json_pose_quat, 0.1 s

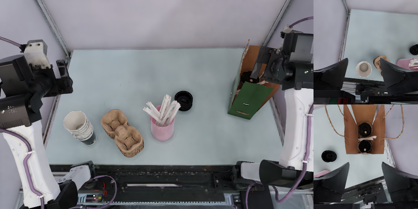R 290 -362 364, 70 -23 -68, -31 -95 1, 83. L 240 350 405, 85 9 -52, 10 -99 0, 83. Camera -171 7 957, 50 3 -86, 1 -100 -3
{"right": {"position": [0.290, -0.362, 0.364], "rotation": [0.066, 0.904, -0.144, 0.397], "gripper": 0.083}, "left": {"position": [0.240, 0.350, 0.405], "rotation": [0.025, -0.870, -0.044, -0.491], "gripper": 0.083}}

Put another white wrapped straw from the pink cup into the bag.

{"done": true}
